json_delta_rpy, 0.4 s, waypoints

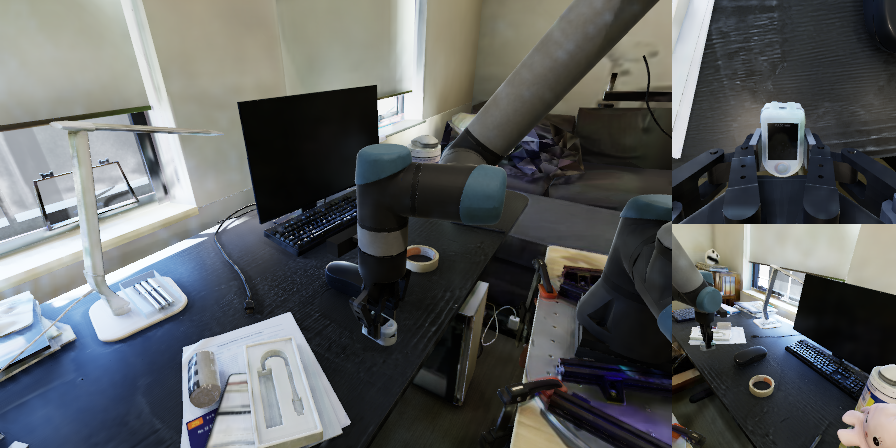R 358 204 70, 0 0 -100, -21 -98 0, 33. Camera 157 626 489, 50 -75 -44, -84 -54 -5

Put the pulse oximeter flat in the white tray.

{"arm": {"position": {"x": 85.8, "y": 104.9, "z": 10.8}, "rotation": {"roll": -0.1, "pitch": -0.4, "yaw": -22.1}, "grip": 0.00}}
